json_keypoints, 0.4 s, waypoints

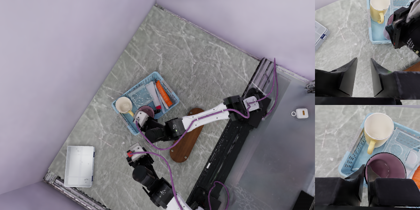R 458 74 125, 86 2 -51, 5 -100 3, 7. L 389 202 206, 74 -37 -57, -45 -89 0, 33. Camera 337 130 1233, 8 -15 -99, -86 -50 1
{"right": {"points": [354.5, 71.2, 186.1, 457.0, 87.6, 124.3, 458.3, 60.4, 125.3]}, "left": {"points": [300.7, 246.5, 273.6, 377.5, 178.6, 205.8, 401.1, 226.0, 205.8]}}

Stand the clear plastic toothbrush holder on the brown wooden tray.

{"right": {"points": [350.7, 68.6, 272.4, 456.5, 82.0, 216.5, 457.1, 62.0, 216.4]}, "left": {"points": [300.2, 245.9, 273.3, 377.5, 178.4, 206.0, 400.7, 224.7, 206.1]}}
